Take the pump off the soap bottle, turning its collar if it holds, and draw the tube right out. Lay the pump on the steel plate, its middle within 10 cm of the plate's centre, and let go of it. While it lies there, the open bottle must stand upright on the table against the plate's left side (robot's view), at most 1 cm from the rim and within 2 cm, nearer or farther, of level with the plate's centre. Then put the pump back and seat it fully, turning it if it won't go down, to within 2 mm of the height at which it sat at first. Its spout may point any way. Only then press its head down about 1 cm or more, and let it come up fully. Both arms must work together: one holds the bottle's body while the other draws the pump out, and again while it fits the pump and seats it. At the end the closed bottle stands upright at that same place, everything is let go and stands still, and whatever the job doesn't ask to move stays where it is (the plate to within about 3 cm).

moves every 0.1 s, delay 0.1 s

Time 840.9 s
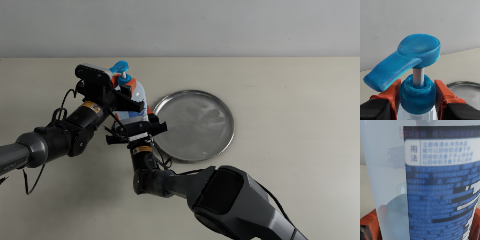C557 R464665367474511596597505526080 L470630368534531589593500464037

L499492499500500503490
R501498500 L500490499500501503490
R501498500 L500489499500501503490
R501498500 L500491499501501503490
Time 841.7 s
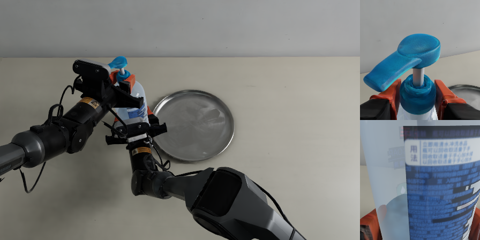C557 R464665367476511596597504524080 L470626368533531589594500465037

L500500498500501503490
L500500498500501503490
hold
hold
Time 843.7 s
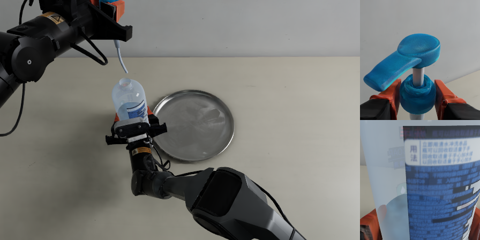C557 R464665367476511596597504524080 L473576368538529588590511458037

L534521510497511513490
L534521508498511513490
L536521508499512514490
L530517507499510512490
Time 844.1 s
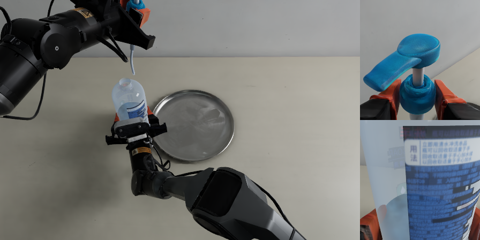C557 R464665367476511596597504524080 L485582370544537582581524446037

L532521506499511513490
L535524506499512514490
L529520504499510512490
L531524503499512513490
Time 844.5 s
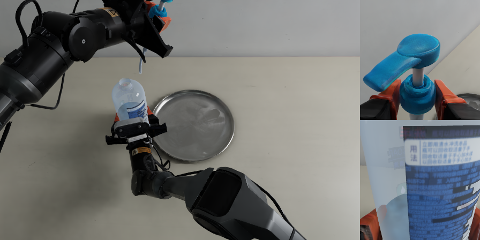C557 R464665367476511596597504524080 L495587371548544576568536436037

L532526503499513514490
L526521503499510512490
L528526501498511513490
L530530500498512514490
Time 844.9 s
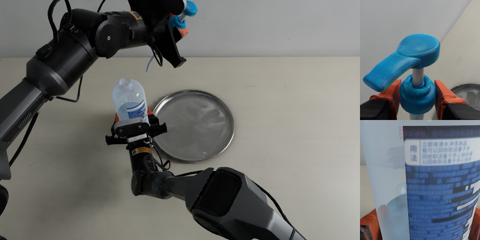C557 R464665367476511596597504524080 L503594371551551570554544428037

L523524500499510512490
L523529499499511514490
L525532499500513516490
L527537498500515519490
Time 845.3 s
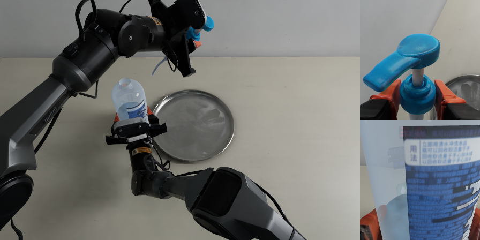C557 R464665367476511596597504524080 L511601370552558563538550422037

L529542496500516520490
L526545495499516520490
L523545494499516520490
L519545494500516521490
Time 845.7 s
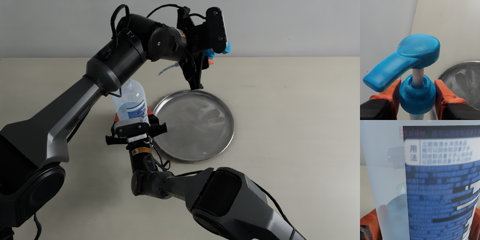C557 R464665367476511596597504524080 L519613368550568554512556418037

L517545493500517521490
L514546492500517521490
L512547491499516520490
L509547491499516520490
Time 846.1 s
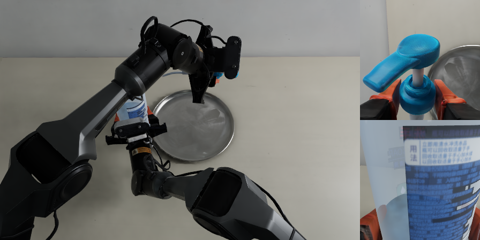C557 R464665367476511596597504524080 L524626365544578545484556419037

L506547491500516520490
L503548490500517521490
L500548490500517521490
L497547490500516521490
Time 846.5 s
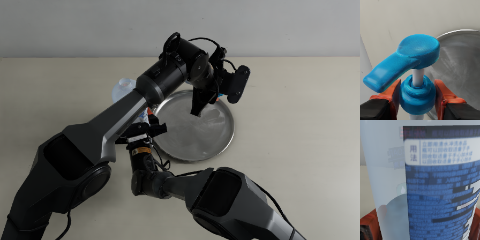C557 R464665367476511596597504524080 L525639362535586538458551425037

L494547491500516521490
L491546491500516521490
L489548491499516521490
L485548491499516521490
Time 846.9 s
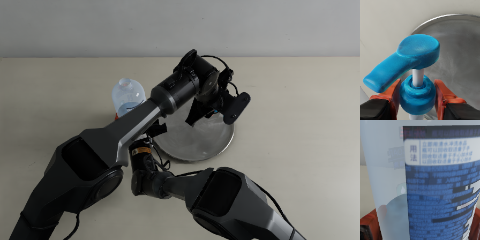C557 R464665367476511596597504524080 L523652359523591534435541435037

L483549491499516522490
L486537493499512516490
L487532494499510514490
L487529494499509513490
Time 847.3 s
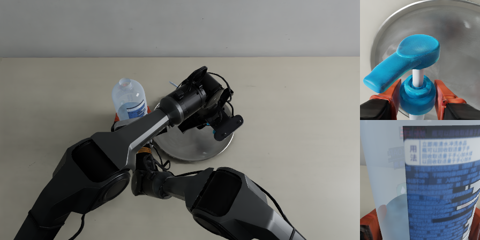C557 R464665367476511596597504524080 L519663357511594531419527447037

L487529496499509512490
L490524496499506509490
L492522497499505507490
L494520498500504506490
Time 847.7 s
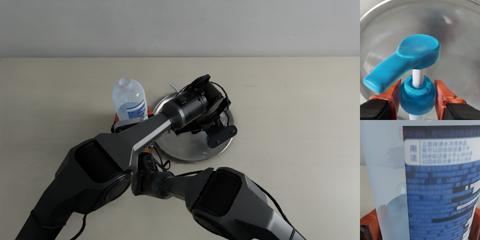C557 R464665367476511596597504524080 L515669356504595530413519454037

L495519498500504506490
L495519497499504506490
L495518497499503505490
L495518497499502504490
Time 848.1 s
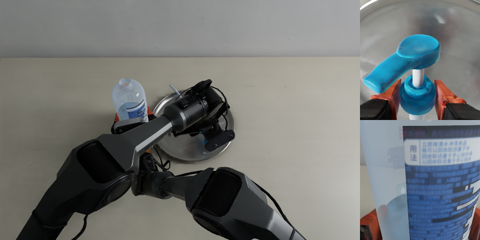C557 R464665367476511596597504524080 L514672356502595530411515457037

L496518498499502504490
L497518498499502504490
L497515498500501503490
L498511498
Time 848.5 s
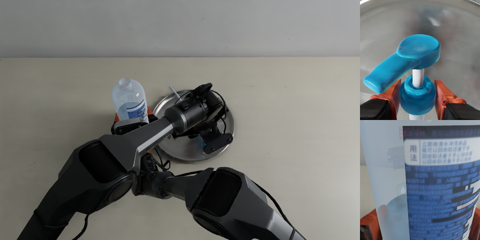C557 R464665367476511596597504524080 L513675356500595530410513458037

L498509499
L498506499
L498506499
L498506499
